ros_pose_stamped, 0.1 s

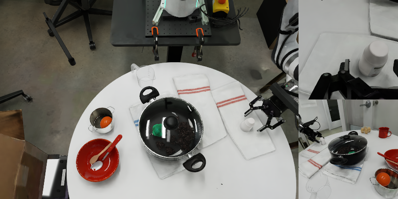R 553 263 43, 39 -67 -63, -86 -50 0, 70. Camera 894 -162 947, -45 1 -89, 2 100 0
pose: {position: {x: 0.5530, y: 0.2631, z: 0.0433}, orientation: {x: 0.783, y: -0.449, z: 0.374, w: 0.213}}
gripper: {position: 0.0699}

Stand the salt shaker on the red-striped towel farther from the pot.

pose: {position: {x: 0.5309, y: 0.2970, z: 0.0757}, orientation: {x: 0.783, y: -0.455, z: 0.366, w: 0.214}}
gripper: {position: 0.0697}
